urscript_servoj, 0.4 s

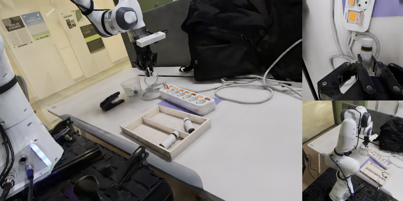R joints 10 30 1 -115 1 145 -71, 592 116 118, 0 0 -100, -99 16 0, 24. Camera -19 -620 373, 56 73 -38, 68 -67 -29
servoj([0.1827, 0.5264, 0.0151, -2.0102, 0.0222, 2.5390, -1.2381])
rq_move(186)

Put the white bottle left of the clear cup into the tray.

servoj([-0.1129, 0.3394, 0.0009, -2.3534, 0.0633, 2.6962, -1.2848])
rq_move(255)
